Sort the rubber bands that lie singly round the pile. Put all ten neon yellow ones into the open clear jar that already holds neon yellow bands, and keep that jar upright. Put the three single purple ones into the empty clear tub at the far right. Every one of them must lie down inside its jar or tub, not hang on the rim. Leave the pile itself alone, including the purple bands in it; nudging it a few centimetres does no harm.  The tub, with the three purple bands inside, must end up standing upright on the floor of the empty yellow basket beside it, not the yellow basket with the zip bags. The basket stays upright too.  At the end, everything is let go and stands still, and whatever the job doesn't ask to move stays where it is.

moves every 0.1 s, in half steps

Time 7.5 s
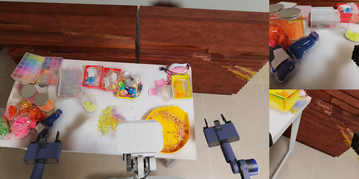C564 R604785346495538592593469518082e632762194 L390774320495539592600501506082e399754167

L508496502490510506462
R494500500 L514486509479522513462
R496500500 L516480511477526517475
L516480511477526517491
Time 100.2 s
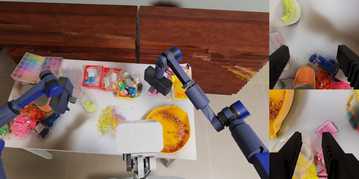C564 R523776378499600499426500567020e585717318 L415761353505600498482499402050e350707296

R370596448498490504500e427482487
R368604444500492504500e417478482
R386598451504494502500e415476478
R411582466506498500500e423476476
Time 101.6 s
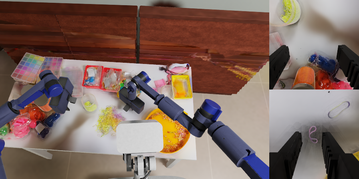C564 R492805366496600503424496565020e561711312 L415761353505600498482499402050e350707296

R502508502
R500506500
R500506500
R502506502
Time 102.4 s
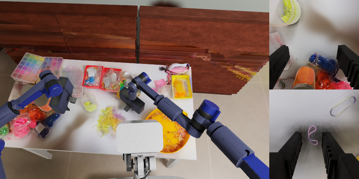C564 R492807367496600503424495565020e559711311 L415761353505600498482499402050e350707296

R500508500
R500504500
R498502500
R500504500
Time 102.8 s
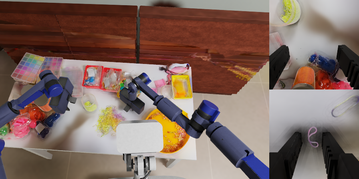C564 R492808367496600503424496565020e559710311 L415761353505600498482499402050e350707296

R500504500
R500500500
hold
hold
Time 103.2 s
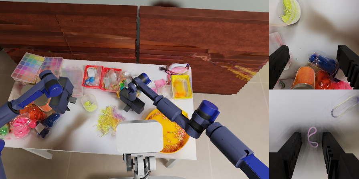C564 R492808367497600503424496564021e558710311 L415761353505600498482499402050e350707296

hold
R500502500500500500479
R500502500500500500479
R500458500500500500491
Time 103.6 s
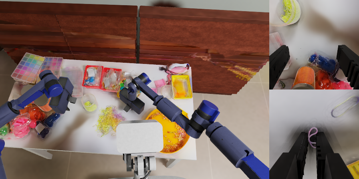C564 R492807367497600503424496564008e560710311 L415761353505600498482499402050e350707296

R504416502500500500492
R541422516498516498492
R575440527494532494492
R589448534494528494492
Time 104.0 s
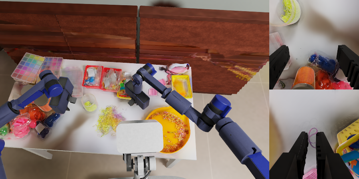C564 R502792370499600500433499574008e572709317 L415761353505600498482499402050e350707296

R583446532498518496492
R587448532500508498492
R585446532
R585446532
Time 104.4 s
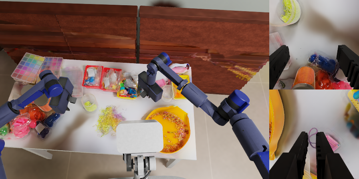C564 R519781376500600500438500578008e587706323 L415761353505600498482499402050e350707296

R583446530
R585446530
R585446532
R585446532
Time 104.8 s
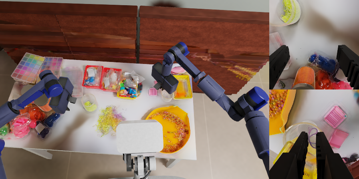C564 R537770382500600500438500578008e601702325 L415761353505600498482499402050e350707296

R583446532
R547468518
R514490505
hold
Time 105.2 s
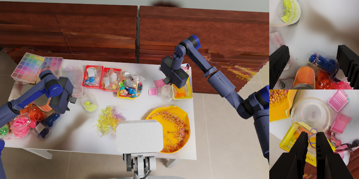C564 R545764386500600500438500579008e608699326 L415761353505600498482499402050e350707296

hold
hold
R500544504e492522496
R500642508e481570483
R506716498e475604469
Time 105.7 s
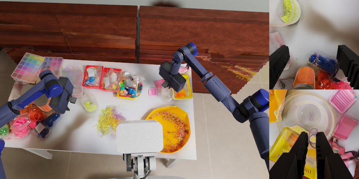C564 R545783387500600501438500578008e606706324 L415761353505600498482499402050e350707296

R507684484e481586471
R505582486e493538486
R500514496
hold
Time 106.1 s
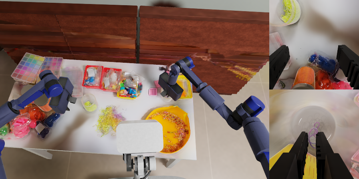C564 R546800385500600500438500579008e604716321 L415761353505600498482499402050e350707296

hold
hold
R500500500500500500514
R500500502500500500513
R500500500500500500507
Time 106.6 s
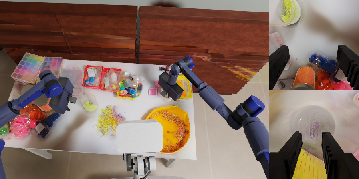C564 R546800385500600500438500578020e604715321 L415761353505600498482499402050e350707296

R500498500
R500452500500516500500
R500404500500532500500
R490408500502536500500
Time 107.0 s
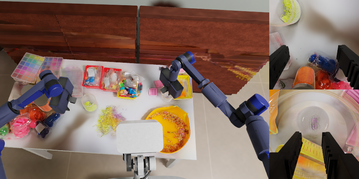C564 R545788385500600500451500587020e605712322 L415761353505600498482499402050e350707296

R480434495500536500500
R449442484500536500500
R417440472500536500500
R443464481500518500500
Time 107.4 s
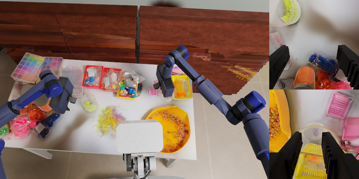C564 R534776381500600500475500597020e600708323 L415761353505600498482499402050e350707296

R484490495
hold
hold
hold
R486508495500502502500e494502500
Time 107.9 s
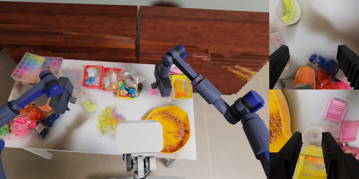C564 R533775381500600500476500597020e597707323 L415761353505600498482499402050e350707296

R445532483500510506500e472502497
R399562465500518508500e444504493
R366578450499522512500e420504488
R354582445499528514500e411502482
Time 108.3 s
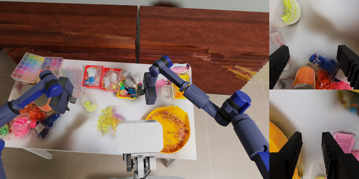C564 R511789374493600500492499600020e586708322 L415761353505600498482499402050e350707296

R360574447501530512500e407498478
R376560454503528512500e415496476
R403542467504524510500e435496479
R443522483502514506500e459496486
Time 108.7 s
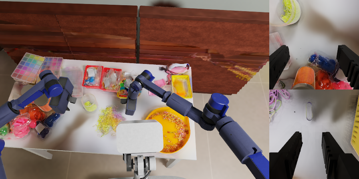C564 R488800366485599504511497599020e571708318 L415761353505600498482499402050e350707296

R478508493e484498495
R494502498
hold
hold
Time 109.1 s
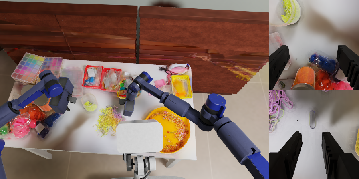C564 R487801365485599505512497599020e569708317 L415761353505600498482499402050e350707296

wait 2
R500502500
R500506500
R500508500
R500508498
R500508498
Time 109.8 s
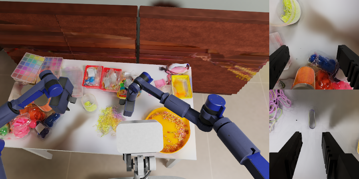C564 R487802365485599504513498599020e569708317 L415761353505600498482499402050e350707296

R498508500
R498508500
R500506500
R500508500
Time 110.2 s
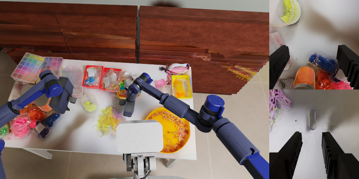C564 R487804365485599504513498599020e568709316 L415761353505600498482499402050e350707296

R500510500
R498508498
R500506500
R500506500
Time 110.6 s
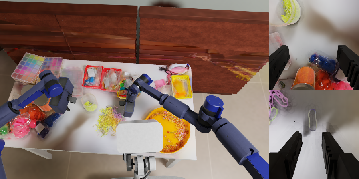C564 R487805365485599504513498599020e568709316 L415761353505600498482499402050e350707296

R500508498
R498510498
R500508500
R498506500
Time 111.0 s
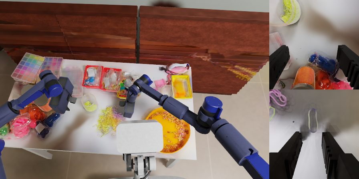C564 R487807365485599504513498599020e567710315 L415761353505600498482499402050e350707296

R494506500
R494504500
R494502500
R494502502
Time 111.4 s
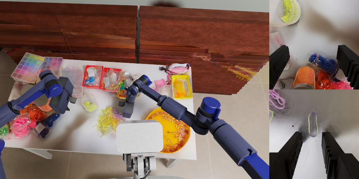C564 R485808365485599504513498599020e565710314 L415761353505600498482499402050e350707296

R492500502
R492500500
R490500500
R492500502
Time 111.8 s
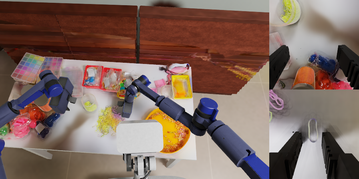C564 R484808366485599504513498599020e562709313 L415761353505600498482499402050e350707296

R492500500
R492500500
R490500502
R490500502
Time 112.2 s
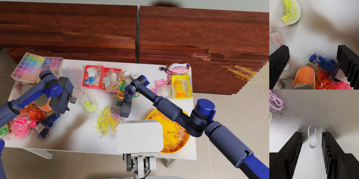C564 R482808366485599504513498599020e558708311 L415761353505600498482499402050e350707296

R490500500
R492500500
R494500500
hold
